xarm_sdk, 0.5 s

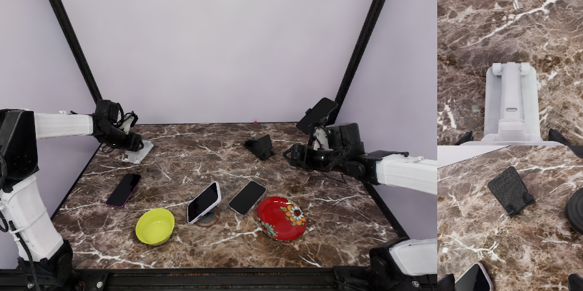R 333 -264 145, 73 35 -58, 15 -92 -37, 95. L 466 342 95, 56 -16 -81, -24 -97 2, 65. Camera -179 -7 635, 76 1 -65, 0 -100 -2
right.set_servo_cartesian([333.3, -264.1, 144.8, -147.4, -46.1, -15.7])
right.set_gripper_position(850)
left.set_servo_cartesian([466.3, 342.5, 94.9, 178.3, -35.7, -13.1])
left.set_gripper_position(582)

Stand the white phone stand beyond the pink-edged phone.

right.set_servo_cartesian([333.4, -264.0, 145.1, -147.4, -46.1, -15.7])
left.set_servo_cartesian([482.9, 373.1, 74.7, 180.7, -36.8, -6.8])
left.set_gripper_position(210)
